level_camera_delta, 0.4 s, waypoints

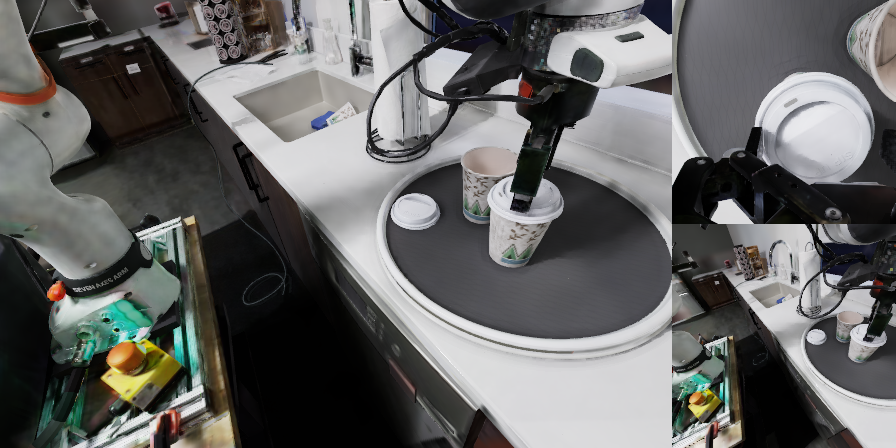R 215 304 359, 0 100 0, 56 0 83, 88. Camera 447, -10 67 74, 99 15 0

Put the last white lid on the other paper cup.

R488466510501500500501
